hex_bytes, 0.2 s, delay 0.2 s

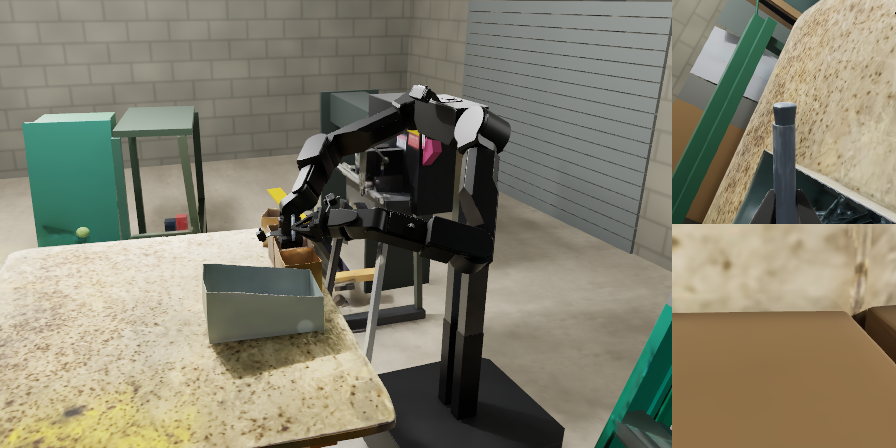R -142 770 1786, 0 100 0, -21 0 98, 21. L -109 588 1577, -94 18 30, 32 81 50, 9. Camera 817, 0 34 94, 100 0 0

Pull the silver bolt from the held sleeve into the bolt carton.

7E48096A67F37EE80DA4E88383D84475B851A75FFF
